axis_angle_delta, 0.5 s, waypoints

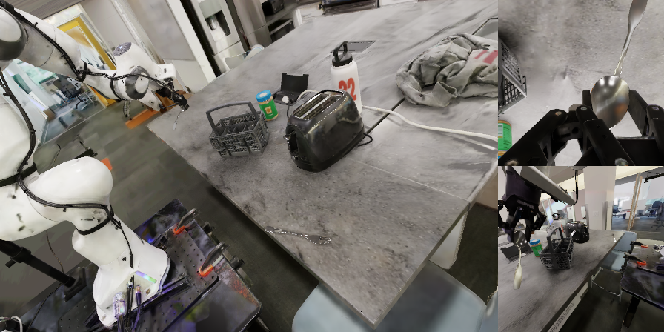R 474 464 248, 32 36 -88, -15 93 33, 41. Camera 195 -625 599, 29 75 -59, 73 -58 -37

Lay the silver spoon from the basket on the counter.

position: 1.1 8.3 -8.3; rotation: 0.10 0.68 -0.72 38.2; gripper: 0.2
